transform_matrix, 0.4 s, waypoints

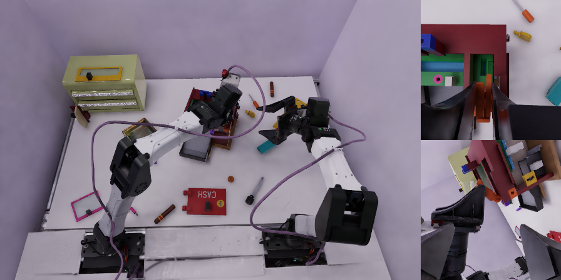R 354 -212 223, 66 57 -49, -48 -17 -86, 87. L 429 -90 190, 79 -23 -56, -29 -96 -1, 19. Camera -156 -6 958, 51 -3 -86, -4 -100 1
right matrix: 0.577 -0.483 0.658 0.354 -0.800 -0.173 0.575 -0.212 -0.164 -0.858 -0.486 0.223; gripper: 0.087
left matrix: 0.536 -0.288 0.794 0.429 -0.167 -0.958 -0.234 -0.090 0.828 -0.007 -0.561 0.190; gripper: 0.019

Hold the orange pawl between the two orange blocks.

right matrix: 0.576 -0.484 0.659 0.354 -0.801 -0.174 0.573 -0.212 -0.163 -0.858 -0.487 0.223
left matrix: 0.535 -0.296 0.791 0.430 -0.173 -0.955 -0.240 -0.090 0.827 -0.008 -0.562 0.182; gripper: 0.000
